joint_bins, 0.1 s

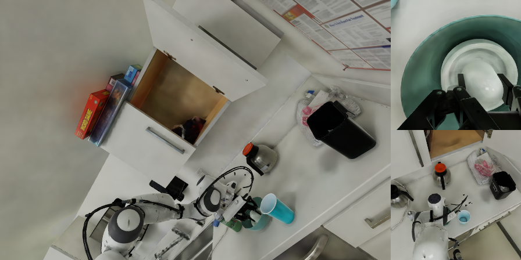R joints 30 27 -15 -120 12 146 -30, 562 156 41, 0 -1 -100, -59 81 -1, 45. Camera 106 -657 632, 65 75 -9, 37 -43 -82

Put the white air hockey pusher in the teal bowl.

128 128 128 128 128 128 128 16
